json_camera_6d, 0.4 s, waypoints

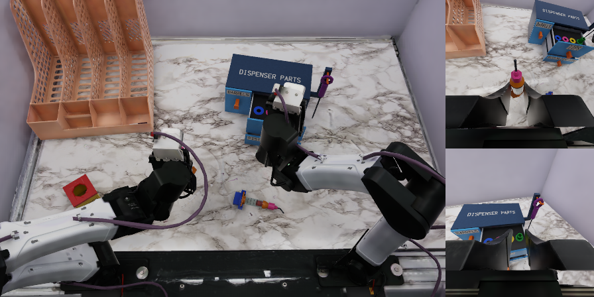R 174 -108 911, 38 -79 48, 92 26 -30, 31. L -96 32 887, 17 -62 76, 98 4 -19, 28. Camera 917, 1 -50 -87
{"right": {"position": [0.174, -0.108, 0.911], "rotation": [-0.113, -0.550, -0.827, 0.917, 0.263, -0.300], "gripper": 0.031}, "left": {"position": [-0.096, 0.032, 0.887], "rotation": [-0.090, -0.782, -0.617, 0.981, 0.037, -0.190], "gripper": 0.028}}

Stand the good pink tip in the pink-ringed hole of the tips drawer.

{"right": {"position": [0.141, -0.114, 0.850], "rotation": [-0.310, -0.317, -0.896, 0.947, -0.023, -0.320], "gripper": 0.032}, "left": {"position": [-0.085, 0.044, 0.875], "rotation": [-0.092, -0.958, -0.273, 0.913, 0.029, -0.407], "gripper": 0.000}}
